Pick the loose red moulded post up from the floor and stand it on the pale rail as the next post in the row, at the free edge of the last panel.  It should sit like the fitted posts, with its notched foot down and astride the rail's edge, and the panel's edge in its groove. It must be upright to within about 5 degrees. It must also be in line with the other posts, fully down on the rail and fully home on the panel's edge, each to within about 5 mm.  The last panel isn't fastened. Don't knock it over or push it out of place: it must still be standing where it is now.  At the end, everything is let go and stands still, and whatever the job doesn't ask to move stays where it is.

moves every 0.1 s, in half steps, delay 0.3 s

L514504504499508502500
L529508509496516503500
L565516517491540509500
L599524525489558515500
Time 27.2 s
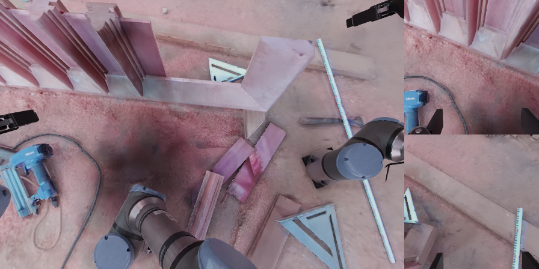C575 R606621368482588543593500538087 L389619289486588546594498533087

L638534527484584519500
L669542527482602525500
L691548517483616527500
L702550507482624529500
L706552491484628530500
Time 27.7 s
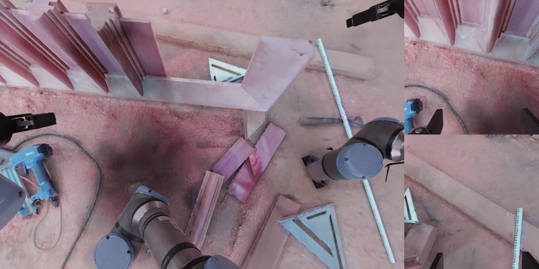C575 R606621368482588543593500538087 L402622292493590544600506505087

L705552477485630531500
L700550461488632530500
L694550450488632530500
L686548435490632531500
L679548425493634530500
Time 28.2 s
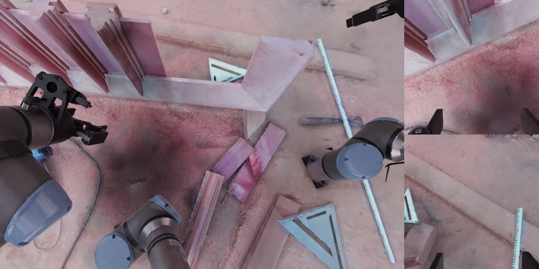C575 R606621368482588543593500538087 L433630292505593536580518443087

L670548412493634530500
L661548403495634529500
L651546392496634527500
L641546385496634527500
L627544376499634526500
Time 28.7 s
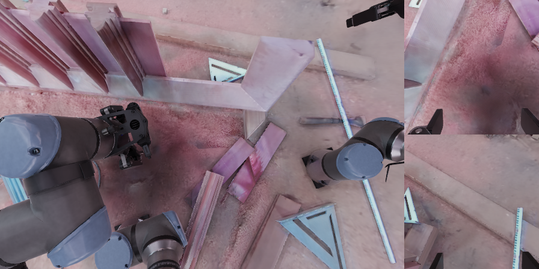C575 R606621368482588543593500538087 L458637283512596526528522407087

L617544369499634526500
L604544363500634524500
L593544360500634524500
L581544357500634524500
L570546356502634523500
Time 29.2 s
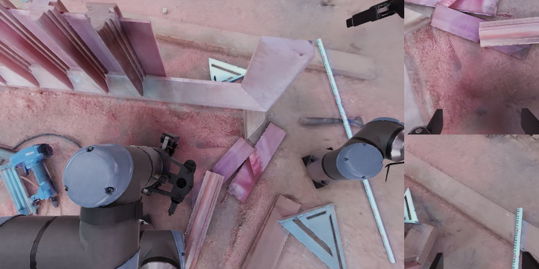C575 R606621368482588543593500538087 L479643266513598516458520412087

L558552355502634523500
L548558357502634523500
L537574360503632521500
L530588366501630521500
L522620393501610516500
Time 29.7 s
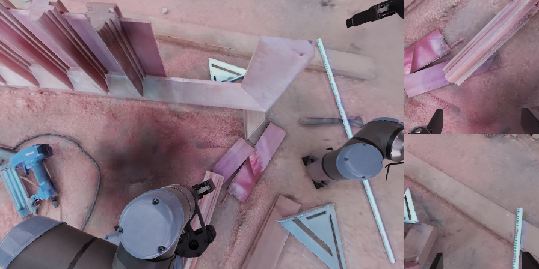C575 R606621368482588543593500538087 L492651243508599508406510467087

L515646416502590514500
L506662445502560510500
L500670467502538505500
L496646480501520503500
L495620487499510502500
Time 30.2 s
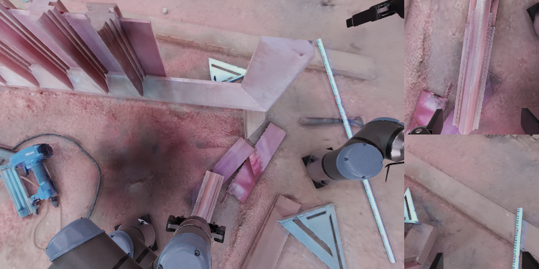C575 R606621368482588543593500538087 L496668226503600505403501525087

L495580491
L496550494
L499526497
L498514499
L500506500
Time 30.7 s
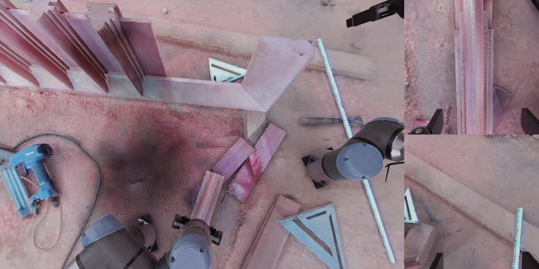C575 R606621368482588543593500538087 L496686223502600505406500533087

hold
hold
hold
hold
hold
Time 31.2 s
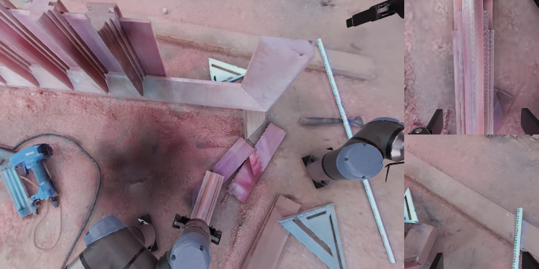C575 R606621368482588543593500538087 L496688223502600505406500533087

L504512502
L506526501500498504500
L514562502500498509491
L520594505500496513491
L515616505501498512482
L509626504500498509482
L503608504500498504489
L499588502501498503491
L497558501
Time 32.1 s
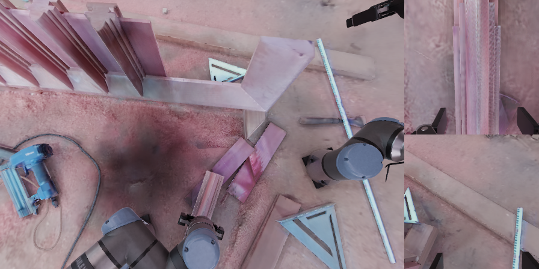C575 R606621368482588543593500538087 L498700224497600505405496532078

L497534501
L498518499
L500508500
hold
hold
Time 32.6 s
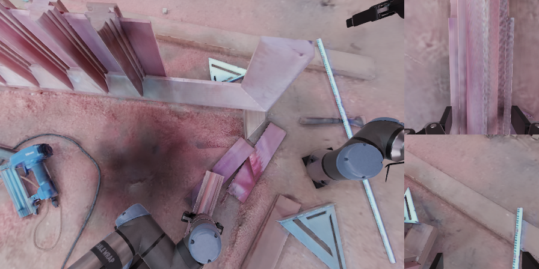C575 R606621368482588543593500538087 L498710224496600505405494532069

hold
hold
hold
L500500500500500500460
L500500500500500500460
L500500500500500500460
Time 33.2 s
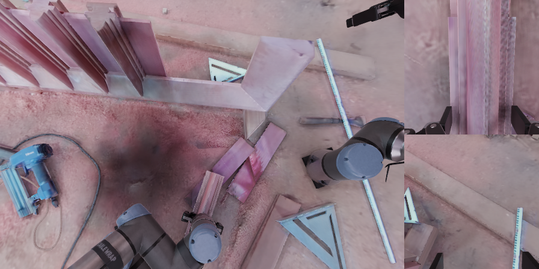C575 R606621368482588543593500538087 L498711224496600505405494532069

hold
L500498500500500500460
L500498500500500500460
L503488499500500500460
L504478500500498500460
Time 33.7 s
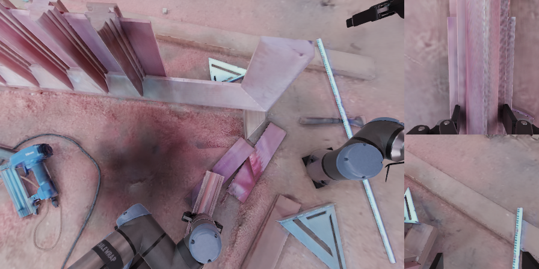C575 R606621368482588543593500538087 L498711224496600505405494531050

L511450505503496499490
L517426510504494497490
L527392522512490497490
L536366532519486498490
L542352557528484493490
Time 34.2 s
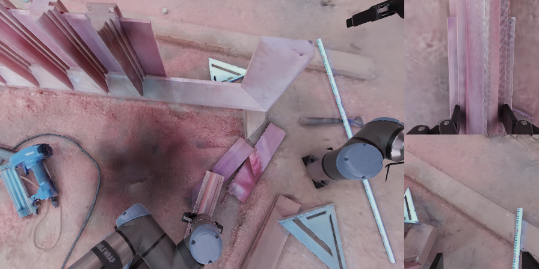C575 R606621368482588543593500538087 L498709224495600505405494531050

L545344579534484489490
L544342609543488485490
L541344634549492481490
L529346653553494481490
L521346667555496482490
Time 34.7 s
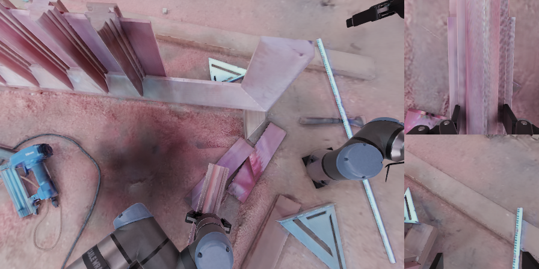C575 R606621368482588543593500538087 L504688232498598517403494523050

L505346673557496483490
L493346674558496485490
L482346675560494486490
L471346674561492489490
L462346674562490490490
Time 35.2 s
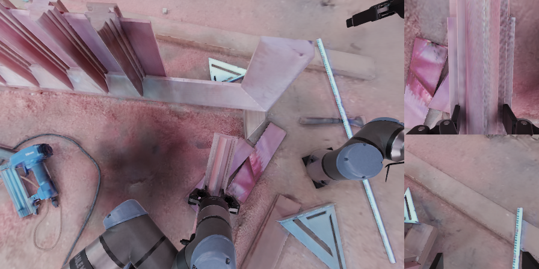C575 R606621368482588543593500538087 L508666256506590543402497519050

L456348674563488488490
L448352677566488487490
L441358678567488485490
L434366672569490486490
L428378663570492489490
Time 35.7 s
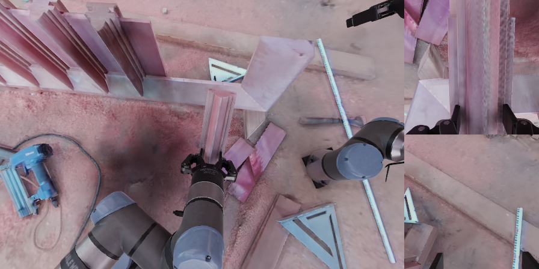C575 R606621368482588543593500538087 L503644282509571569401498514050

L427392640566494491490
L427404616560494495490
L438424586547496498490
L448440559538496500490
L465460537526498501490
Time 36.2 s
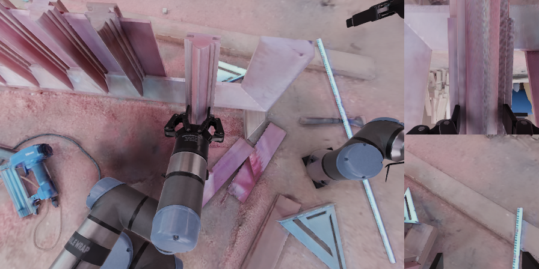C575 R606621368482588543593500538087 L494625307509543590400501510050

L477474520515498501490
L488486512509498500490
L493492506
L496494503
L497496501
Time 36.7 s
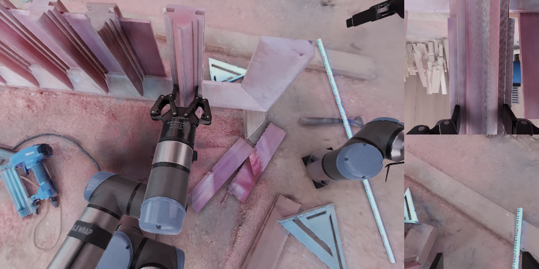C575 R606621368482588543593500538087 L488618314508529596400500508050

L497496501
hold
hold
hold
hold
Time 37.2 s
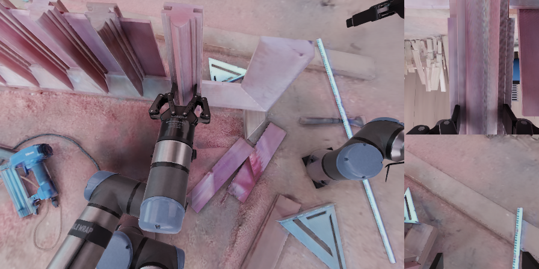C575 R606621368482588543593500538087 L487618314507527596400500508050

L498498508502500501490
L494494517504500500490
L488488541511500501490
L482480562515500501490
L474470594524500500490
L465464621529502500490
L465464640533502500490
L463466653533502500490
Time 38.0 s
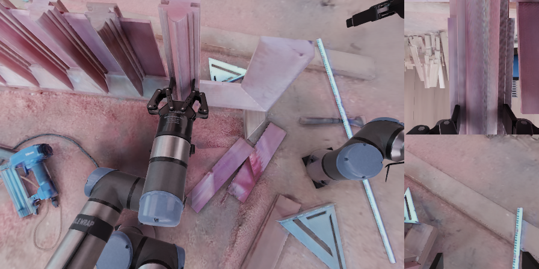C575 R606621368482588543593500538087 L485616319507523597400499507050

L470482643530500501490
L473496631526500501490
L481526597519500502490
L487552569514500502490
L491588538509500504490
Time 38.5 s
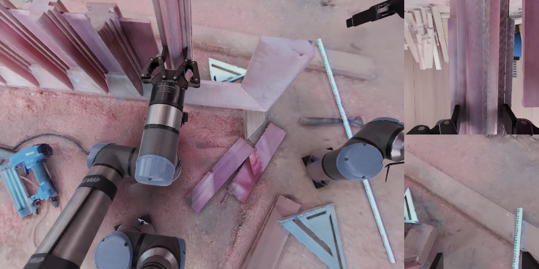C575 R606621368482588543593500538087 L481612339507508599400498508050

L493614514505500504490
L494630499
L494634490500500504490
L495616487
L495600487
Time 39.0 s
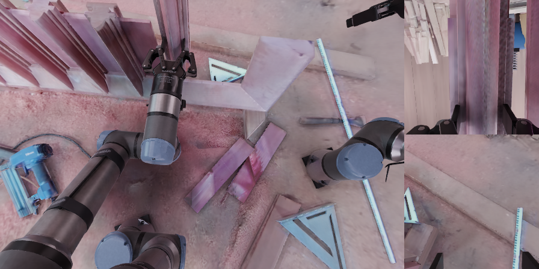C575 R606621368482588543593500538087 L478623349507501600400496507050

L496576489
L498560490
L499540493
L500524496
L501514498
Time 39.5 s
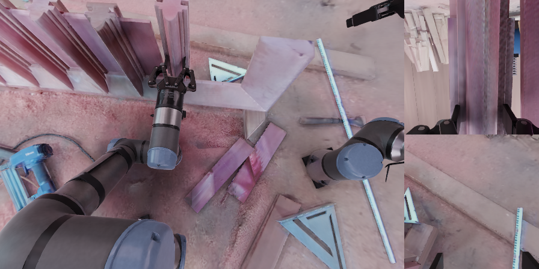C575 R606621368482588543593500538087 L477638347507501600400495507050

L501508498
L500504500
hold
hold
hold
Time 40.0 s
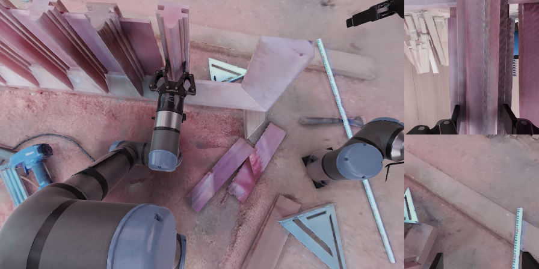C575 R606621368482588543593500538087 L477641347507501600400494507050

hold
L494504499
L487506498
L481506498
L478506501
L476504500
L477502502501500498490
L477500502500500496490
L478500501501500494490
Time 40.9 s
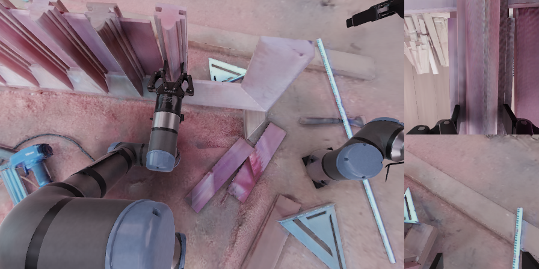C575 R606621368482588543593500538087 L475642346507501600400495507050

L478500501500500491490
L478500501500500491490
L478498501500500491490
L479498501501500494490
L481496502
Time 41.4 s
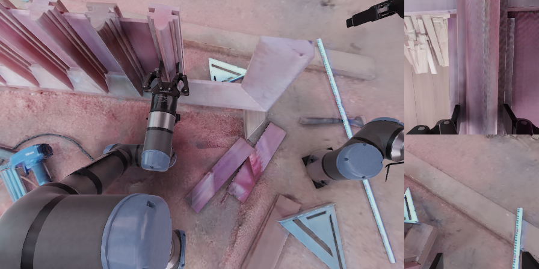C575 R606621368482588543593500538087 L472643347507501600400497507050

L482498500
L487500500
L491504500
L496506500
L497510501
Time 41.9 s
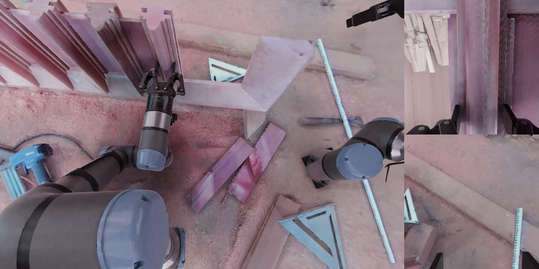C575 R606621368482588543593500538087 L469643347507501600400500507050

L497508501
L497506501
L498504499
hold
hold
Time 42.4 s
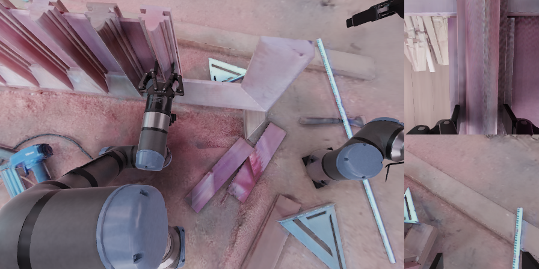C575 R606621368482588543593500538087 L468644347508501600400500508050

hold
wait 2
L500502500500500500537
L500500500500500500537
L501500498500500500537
L502500496500500500537
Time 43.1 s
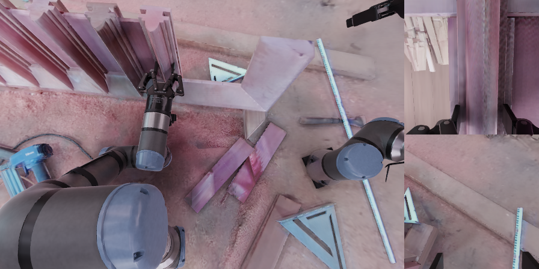C575 R606621368482588543593500538087 L468644347508501600400500508050

L501500483500500500534
L499500469500500500519
L496498429500500500505
L491496396
L487490368
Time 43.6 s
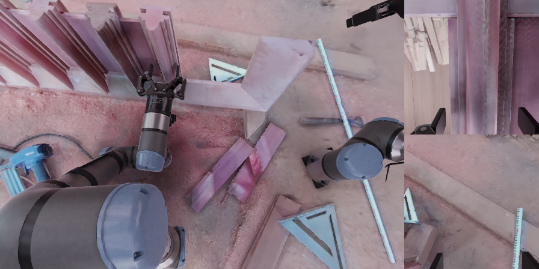C575 R606621368482588543593500538087 L468644346508500600400500508087

L487484350
L488484366
L491486387
L496490425
L497494454
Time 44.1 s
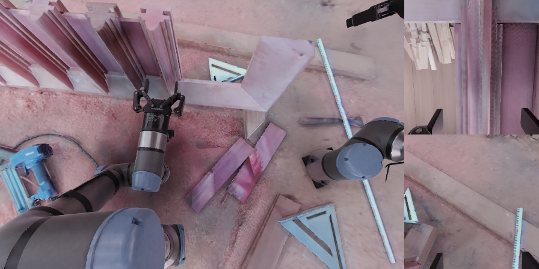C575 R606621368482588543593500538087 L467642329508500600400500508087

L499498475
L499500488
L500500496
hold
hold
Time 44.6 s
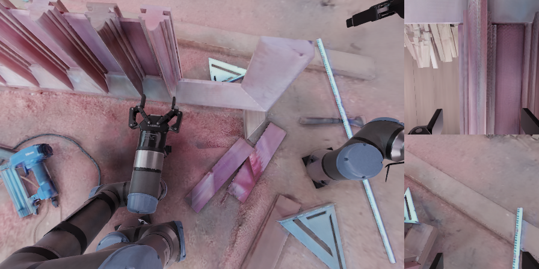C575 R606621368482588543593500538087 L466641319508500600400500508087

hold
hold
hold
hold
hold
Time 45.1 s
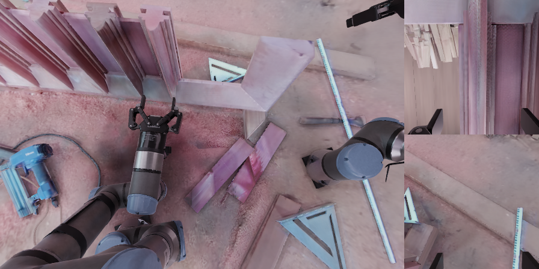C575 R606621368482588543593500538087 L466641319508500600400500508087

hold
hold
hold
hold
hold
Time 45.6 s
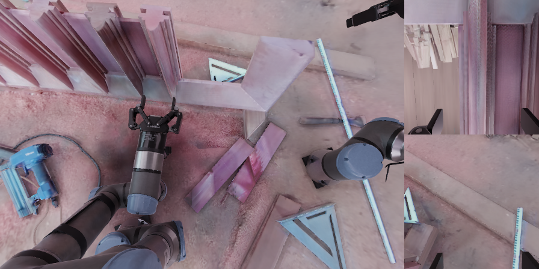C575 R606621368482588543593500538087 L466641319508500600400500508087

hold
hold
hold
hold
hold
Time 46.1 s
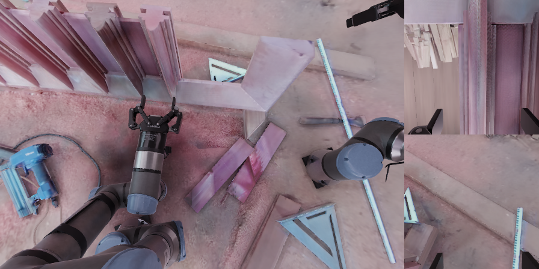C575 R606621368482588543593500538087 L466641319508500600400500508087

done
